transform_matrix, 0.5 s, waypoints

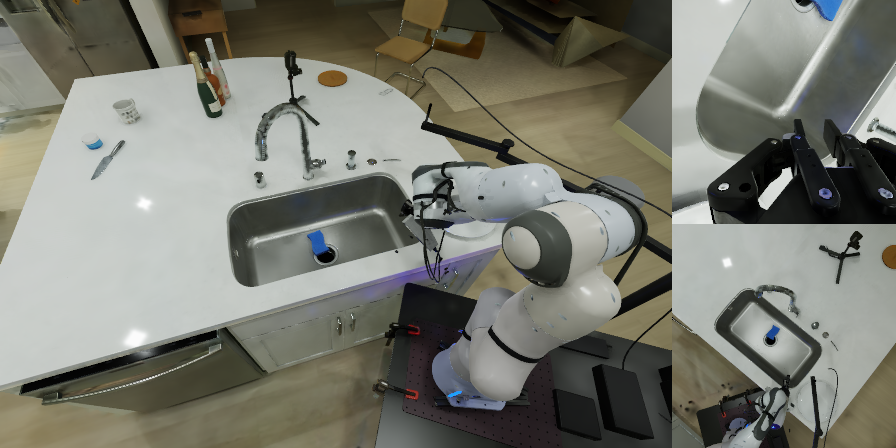R 448 247 71, 40 47 -78, 23 77 59, 26. Camera -308 298 978, 58 17 -80, 27 -96 0
matrix: -0.885 0.232 0.403 0.448 0.419 0.774 0.475 0.247 -0.202 0.589 -0.782 0.071; gripper: 0.026

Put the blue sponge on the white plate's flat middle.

matrix: -0.940 -0.016 0.340 0.474 0.146 0.883 0.447 0.325 -0.307 0.470 -0.828 0.061
